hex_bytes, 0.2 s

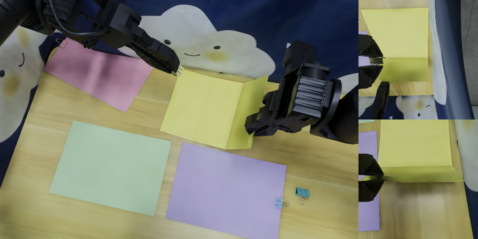R 186 667 178, -12 99 3, 94 13 -30, 9. L -19 583 308, 70 68 -22, 64 -74 -20, 16. Camera 793, 0 96 29, 100 0 0

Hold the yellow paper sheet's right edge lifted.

80370375F8337FF7EBFFF7FD7FE804800800800DDD
